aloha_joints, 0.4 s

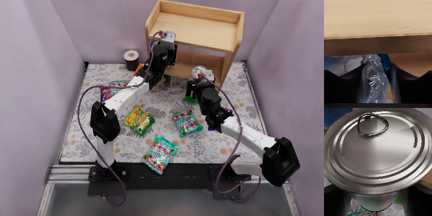R joints 35 71 45 22 27 1, 373 -134 263, 99 14 -6, 14 -99 1, 70. L joints -37 112 106 -1 -17 -2, 509 -14 336, 94 -33 -11, -33 -94 0, 31. Camera -177 21 951, 51 1 -86, 0 -100 -2
[-0.646, 1.949, 1.853, -0.024, -0.301, -0.040, 0.34, 0.613, 1.238, 0.780, 0.389, 0.475, 0.022, 0.78]

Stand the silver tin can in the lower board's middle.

[-0.646, 1.949, 1.853, -0.024, -0.301, -0.040, 0.66, 0.613, 1.238, 0.783, 0.389, 0.475, 0.023, 0.33]
